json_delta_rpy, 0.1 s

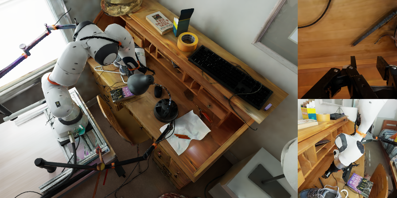R 613 142 263, 62 7 -78, -4 100 6, 40. Camera 85 -674 1446, 28 42 -86, 83 -56 0

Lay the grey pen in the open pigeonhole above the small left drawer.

{"arm": {"position": {"x": 0.7, "y": -0.2, "z": -0.9}, "rotation": {"roll": 0.0, "pitch": 0.0, "yaw": -0.1}, "grip": 0.45}}
